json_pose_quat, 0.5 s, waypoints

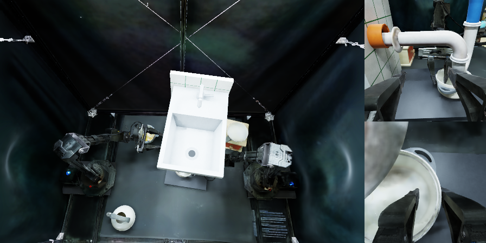R 108 -31 58, 15 75 -64, 99 -12 9, 27. L 168 106 196, -10 -99 0, -99 10 0, 60. Camera -219 2 1236, 44 -1 -90, 2 -100 2
{"right": {"position": [0.108, -0.031, 0.058], "rotation": [0.249, -0.666, -0.614, -0.343], "gripper": 0.027}, "left": {"position": [0.168, 0.106, 0.196], "rotation": [0.526, 0.474, -0.523, 0.474], "gripper": 0.060}}

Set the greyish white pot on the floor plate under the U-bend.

{"right": {"position": [0.110, -0.047, 0.077], "rotation": [0.248, -0.668, -0.612, -0.344], "gripper": 0.028}, "left": {"position": [0.145, 0.092, 0.188], "rotation": [0.536, 0.479, -0.489, 0.494]}}
